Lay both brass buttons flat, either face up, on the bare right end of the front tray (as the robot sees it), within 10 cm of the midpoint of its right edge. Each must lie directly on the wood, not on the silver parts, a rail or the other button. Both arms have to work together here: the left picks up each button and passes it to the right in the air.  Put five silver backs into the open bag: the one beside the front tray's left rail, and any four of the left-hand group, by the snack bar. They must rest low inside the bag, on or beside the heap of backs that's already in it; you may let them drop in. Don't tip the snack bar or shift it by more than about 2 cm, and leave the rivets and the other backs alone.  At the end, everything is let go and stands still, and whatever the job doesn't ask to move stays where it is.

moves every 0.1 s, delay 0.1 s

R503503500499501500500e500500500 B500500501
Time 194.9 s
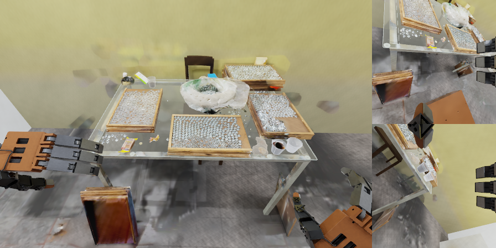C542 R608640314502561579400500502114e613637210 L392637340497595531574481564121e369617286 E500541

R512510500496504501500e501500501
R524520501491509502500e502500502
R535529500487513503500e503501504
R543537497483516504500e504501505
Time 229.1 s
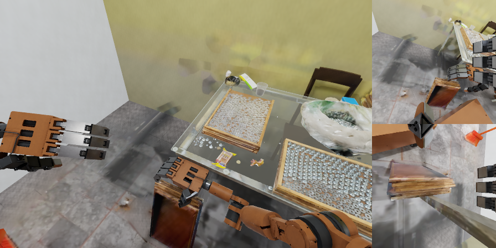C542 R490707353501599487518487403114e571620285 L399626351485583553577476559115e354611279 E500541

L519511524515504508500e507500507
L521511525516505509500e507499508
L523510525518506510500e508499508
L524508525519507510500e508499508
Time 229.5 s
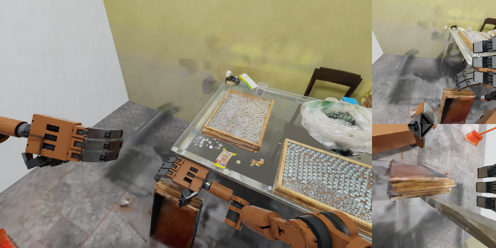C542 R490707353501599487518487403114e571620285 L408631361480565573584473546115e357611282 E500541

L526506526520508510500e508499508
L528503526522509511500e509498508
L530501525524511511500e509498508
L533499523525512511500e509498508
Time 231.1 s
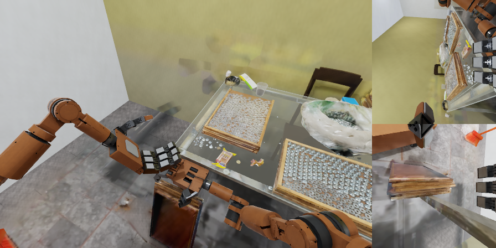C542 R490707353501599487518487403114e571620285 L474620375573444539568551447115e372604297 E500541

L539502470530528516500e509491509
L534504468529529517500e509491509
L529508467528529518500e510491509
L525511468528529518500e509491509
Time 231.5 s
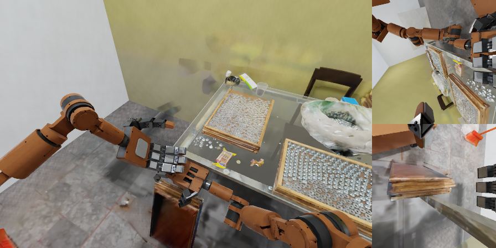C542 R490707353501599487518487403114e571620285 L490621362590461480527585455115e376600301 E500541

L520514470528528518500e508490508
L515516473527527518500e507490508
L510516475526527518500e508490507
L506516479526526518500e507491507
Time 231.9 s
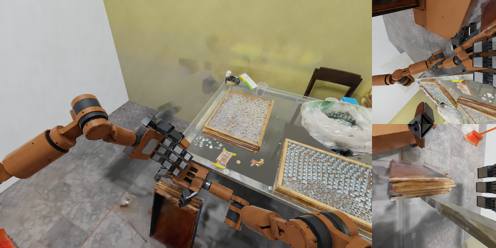C542 R490707353501599487518487403114e571620285 L497627349576502436489599490115e379596304 E500541

L502516484526525518500e507491506
L499515488524523518500e507491506
L498513492524522517500e507490506
L496511495523521517500e506490506
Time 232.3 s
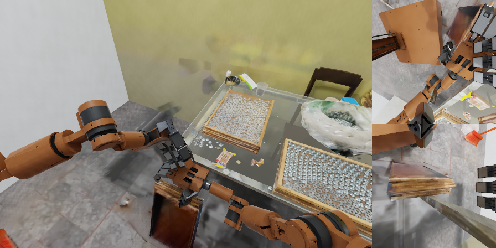C542 R490707353501599487518487403114e571620285 L498634342542546422466588534115e382592307 E500541

L495509498522519516500e506491505
L495506501521518515500e506492505
L495504503519516515500e506492504
L496502504518515514500e506492504
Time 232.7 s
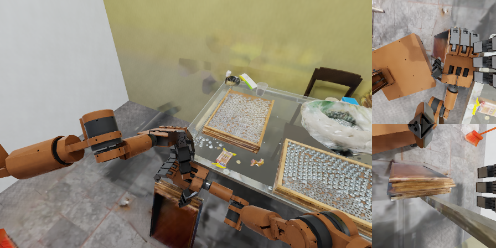C542 R490707353501599487518487403114e571620285 L495638342506575434462563568115e384588309 E500541

L496501504517513512500e504493503
L496500504515512510500e503494503
L497498505513510509500e502495502
L498498505512509508500e503496502
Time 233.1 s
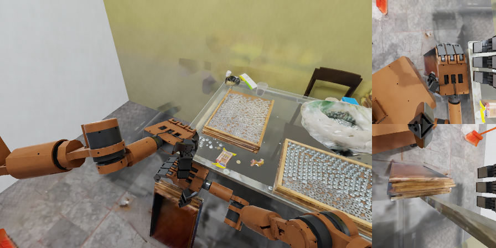C542 R490707353501599487518487403114e571620285 L493638343480587455469538587115e386585311 E500541

L499498504510507507500e503496502
L499498503508505505500e503497502
L499498502506504504500e501498501
L500499502503503502500e501499500
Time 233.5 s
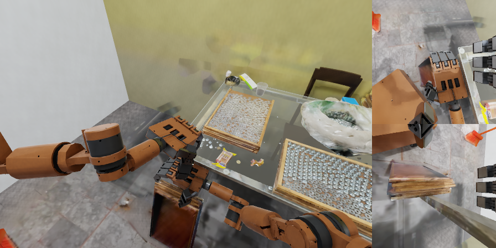C542 R490707353501599487518487403114e571620285 L493637345468590469475523594115e387583311 E500541

Le500500500
hold
hold
hold
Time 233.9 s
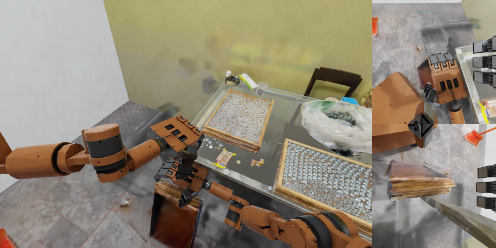C542 R490707353501599487518487403114e571620285 L493636345466590472477521595115e388583311 E500541

hold
L502500504501498500500e506503500
L510499515501494501500e519508500
L519499525500490501500e534513499
L523501530498487501500e546517497
L523506526496485503500e552518492
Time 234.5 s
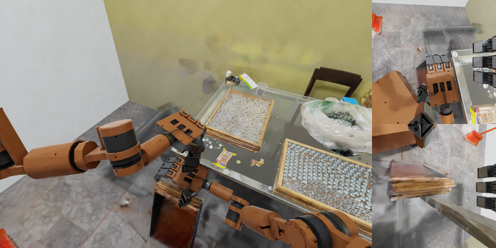C542 R490707353501599487518487402114e571620285 L498636352468590469467520592115e397587311 E500541

L521511516494485504500e555517489
L518515505492487504500e550514486
L513515498492490504500e540510487
L507510496495494502500e524505491
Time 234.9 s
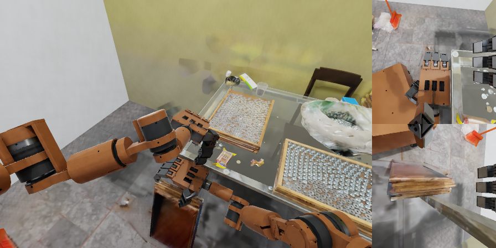C542 R490707353501599487518487403114e571620285 L506640359471584455448525582115e417593307 E500541

L504504497498497501500e510502496
hold
hold
hold
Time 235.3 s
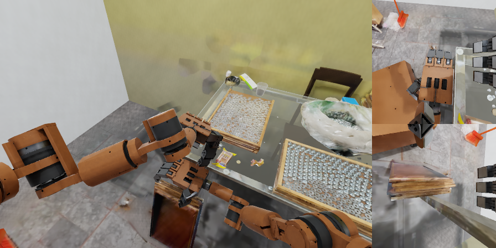C542 R490707353501599487518487403114e571620285 L507642358471582451444527578115e423594305 E500541

hold
L500501501
L500502502
L499502502
L500502502e500510495
L500502502e501511494
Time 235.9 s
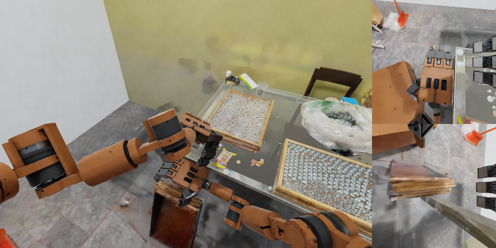C542 R490707353501599487518487403114e571620285 L507642359471582451444527578115e423594305 E500541

L500503501
L500503501
L500502502
L500502502
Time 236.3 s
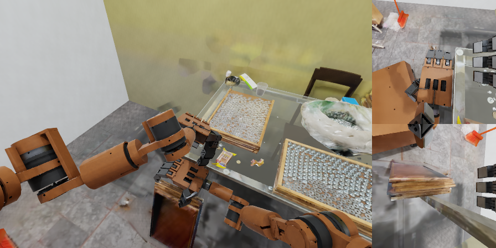C542 R490707353501599487518487403114e571620285 L507643359471582451444527578115e423596304 E500541

L500503502
L500503502500501499500e499507496
L500502501e499508496
L500503500
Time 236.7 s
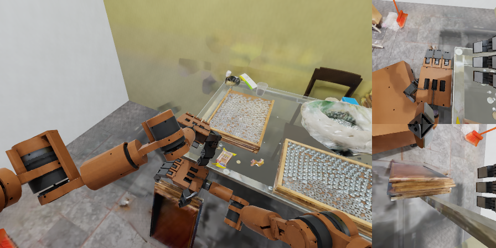C542 R490707353501599487518487403114e571620285 L507644360471582451444527578115e423597303 E500541

L500503500
L500503500
L500502500
L500502500
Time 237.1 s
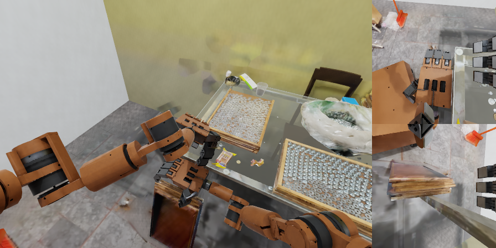C542 R490707353501599487518487403114e571620285 L506645360471582451444527578115e423599303 E500541

L500503500
L500503500
L500502500
L501502500
L501503500
L500503500
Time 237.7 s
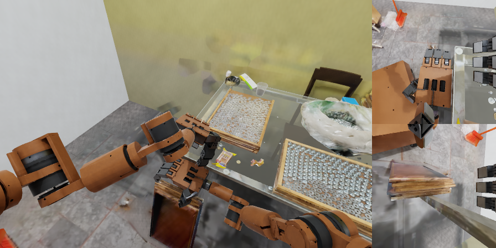C542 R490707353501599487518487403114e571620285 L507646360472583451445527579115e423599302 E500541

L500503500
L500503500
L500503500
L500503500
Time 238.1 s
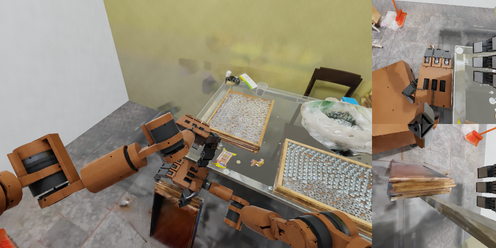C542 R490707353501599487518487403114e571620285 L507646360472583451445527579115e423599302 E500541

L500503500
L500503499
L500503499
L500503500
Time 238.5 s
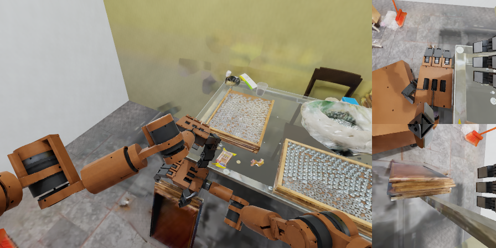C542 R490707353501599487518487403114e571620285 L507647360472583451445527579115e423600302 E500541

L500502500
L500500500
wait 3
L503504497507496498500
L507508493513492497500
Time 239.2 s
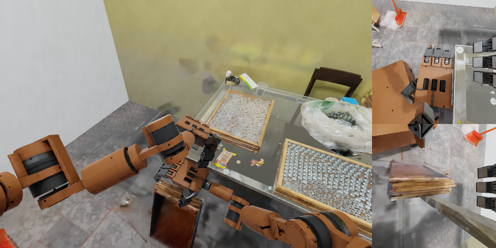C542 R490707353501599487518487403114e571620285 L507648360473584453444526578115e423601301 E500541

L503507495509495499500
L505505495509495498500
L507508493513492496500
L504506494509495498500
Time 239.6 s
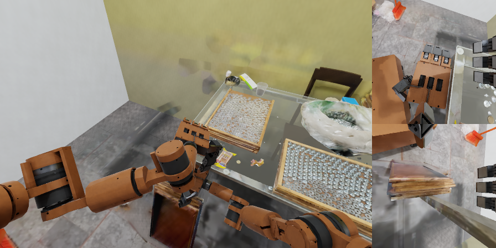C542 R490707353501599487518487403114e571620285 L509651358481592465437516576115e425606297 E500541

L501499504503498500500
L501495511
L501494513
L502494513
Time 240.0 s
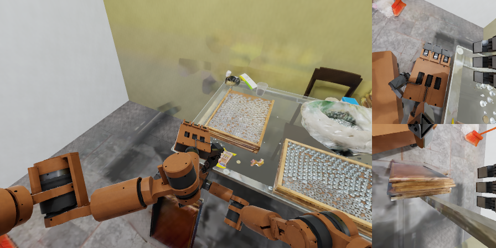C542 R490707353501599487518487403114e571620285 L510651360483593469434513574115e428607295 E500541

L501494513
L501496509
L501498509
L501500511
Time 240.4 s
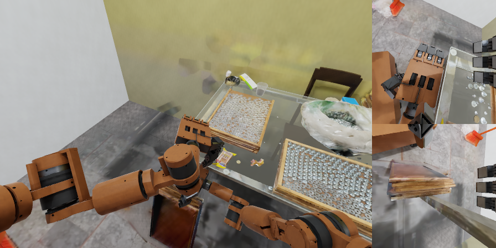C542 R490707353501599487518487403114e571620285 L510649364483594469434513574115e428605296 E500541

L500500512
L500500511
L500499510
L501500507
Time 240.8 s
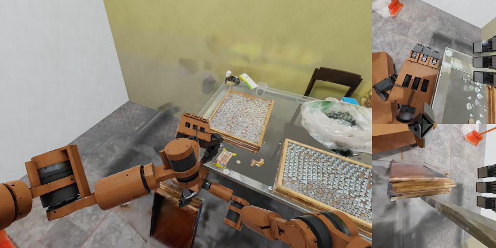C542 R490707353501599487518487403114e571620285 L510649370483593469434513574115e429603297 E500541

L501500506
L500500507
L500500507
L501500506
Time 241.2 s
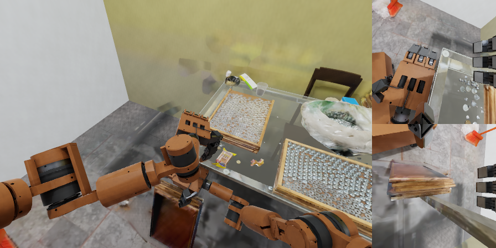C542 R490707353501599487518487403114e571620285 L510649372483593469434513574115e430602298 E500541

L501500505
L500500505
L500500505
L501500504
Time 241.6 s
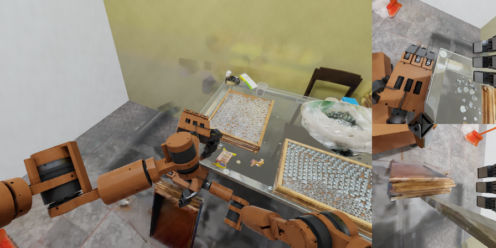C542 R490707353501599487518487403114e571620285 L510649374483593469434512574115e430601298 E500541

L501500503
L500500503
L500499503
L501500503
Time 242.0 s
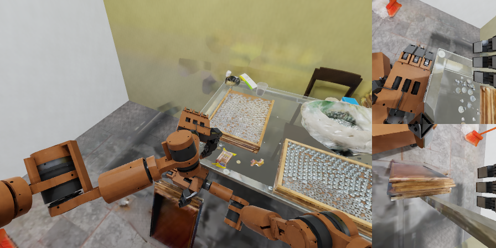C542 R490707353501599487518487403114e571620285 L510648376483593469434513574115e431601298 E500541

L501500503
L500500502
L500500502
L501501502
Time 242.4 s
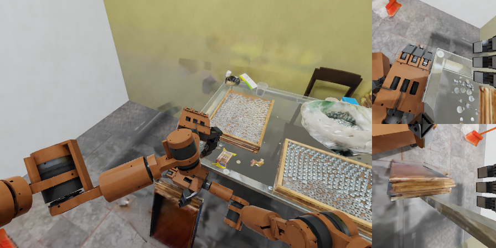C542 R490707353501599487518487403114e571620285 L511648377483593469434513574115e431600298 E500541

L501501502
L501500502
L501501502
L502501502
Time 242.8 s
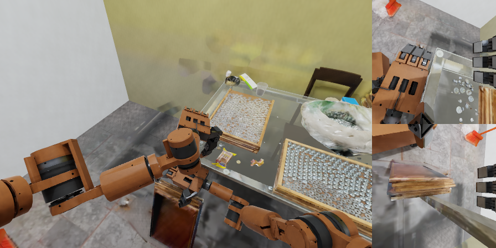C542 R490707353501599487518487403114e571620285 L511649377483593469434513574115e432600298 E500541

L502501502
hold
hold
hold
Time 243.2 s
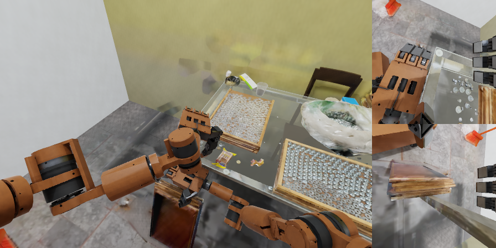C542 R490707353501599487518487403114e571620285 L511649378483593468434513574115e433599298 E500541

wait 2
L502505502
L505510504501501501500
L505511503
L503509502
L500510501
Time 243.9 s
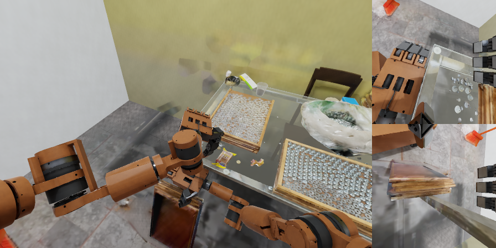C542 R490707353501599487518487403114e571620285 L513652380482594470435512575115e435599297 E500541

L500509499
L500506499
L501498497495499501500
L501492495490497502500
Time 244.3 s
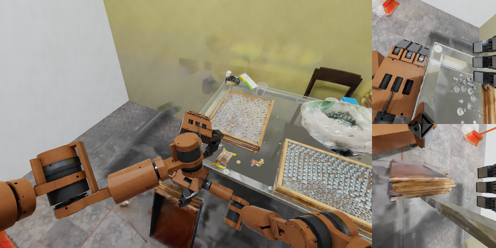C542 R490707353501599487518487403114e571620285 L513654379481593469435512575115e436599297 E500541

L502489491487496501500
L500486488486498500500
L500491493492499500500
L501498497e499493504
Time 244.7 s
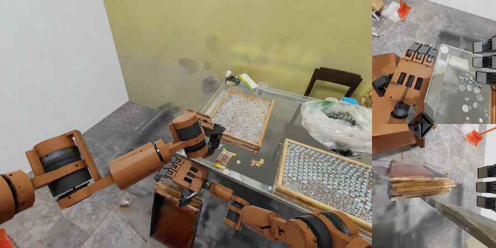C542 R490707353501599487518487403114e571620285 L513650376482586453432523570115e439593299 E500541

hold
hold
hold
hold
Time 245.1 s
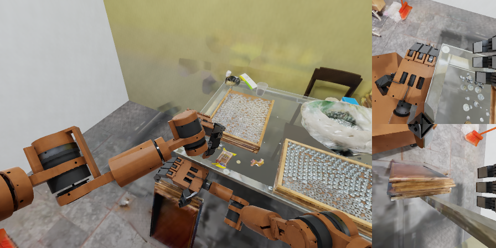C542 R490707353501599487518487402114e571620285 L513650376482586452432524569115e438592300 E500541

L499504498504504500500
L498508496508508500500
L496505493503505500500
L497499492498500501500
L498498489
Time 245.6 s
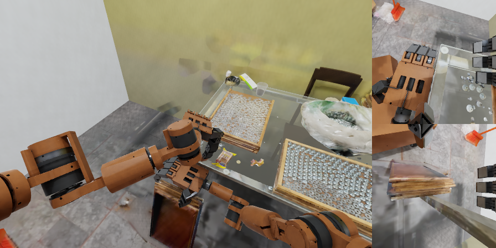C542 R490707353501599487518487402114e571620285 L512652374479588458436520575115e432596301 E500541

L497499487498500500500
L497499489
L496499489499499501500e498508496
L497499487498498501500e500508495
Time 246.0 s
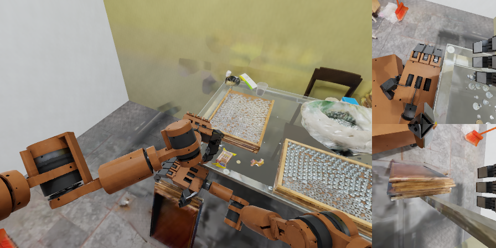C542 R490707353501599487518487402114e571620285 L511651368478587456436522573115e431597300 E500541

L497499485497498500500
L497498488
L497498488497499500500
L496498487496498499500
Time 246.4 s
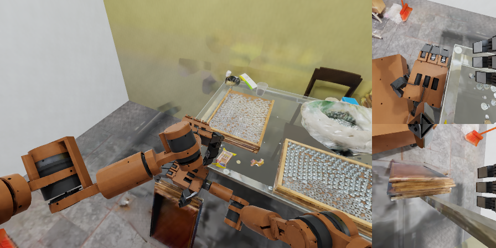C542 R490707353501599487518487402114e571620285 L510650364479586453434524571115e431599299 E500541

L495497486496498498500
L495498487496499498500
L496499490497499499500
L495498490497500499500
